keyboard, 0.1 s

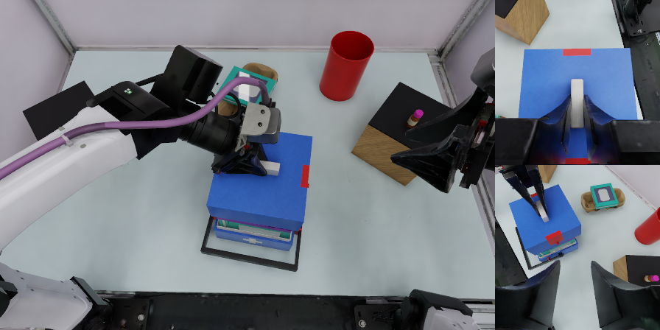R 218 372 218, -75 38 55, 59 0 81, 45. L 20 480 243, 85 51 -14, -18 3 -98, 16. Camera 707, -1 89 45, 100 1 0

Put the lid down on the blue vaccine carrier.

L> a1 f1 x16
